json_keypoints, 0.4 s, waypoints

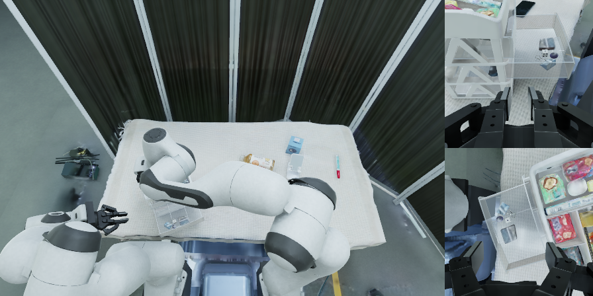R 260 229 319, -9 9 -99, 99 7 -9, 66. L 193 430 182, 33 -75 -57, -91 -40 0, 20. Camera -161 -24 1243, 56 3 -83, 3 -100 -2
{"right": {"points": [271.0, 218.2, 438.1, 217.1, 225.8, 322.8, 302.7, 231.8, 315.3]}, "left": {"points": [153.3, 519.8, 250.5, 174.9, 421.8, 181.8, 211.6, 438.0, 182.0]}}

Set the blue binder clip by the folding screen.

{"right": {"points": [221.7, 235.4, 428.2, 171.3, 223.0, 311.9, 246.8, 262.9, 306.3]}, "left": {"points": [154.4, 520.4, 250.6, 174.7, 422.1, 181.9, 211.6, 437.9, 181.9]}}
